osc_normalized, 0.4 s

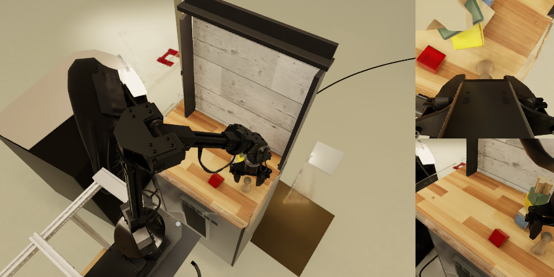R 263 -114 62, -1 0 -100, 44 -90 -1, 43. Camera -64 -225 717, 46 34 -82, 58 -82 -1

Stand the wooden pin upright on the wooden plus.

[-0.007, -0.023, -0.020, 0.002, -0.018, -0.018, 1.00]
